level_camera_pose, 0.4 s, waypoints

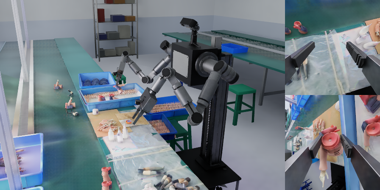R -204 682 2088, -20 66 -72, -22 69 69, 36. L -43 640 1369, -54 84 -4, -9 -1 100, 62. Camera 869, 0 34 94, 100 0 0
R449670772480566428478569569036 L489660592446584496491499600062

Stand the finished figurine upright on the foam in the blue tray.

R451660793453561436444535575000 L489660592446584496490498600061
